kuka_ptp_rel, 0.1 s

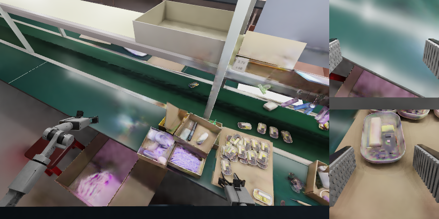R joints -102 86 25 -69 106 -63 -49, 322 -339 22, 81 -9 -58, -10 -99 1, 59. L joints 75 104 -93 -79 10 44 -18, 606 433 161, 74 0 -67, -3 -100 -3, 81. Torso joints 283. Base. Camera 60 0 889, 64 0 -77, 0 -100 0

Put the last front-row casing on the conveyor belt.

R: PTP_REL {A1 0.61, A2 0.03, A3 0.33, A4 0.23, A5 0.30, A6 0.55, A7 0.00}
R: GRIP(62.1)
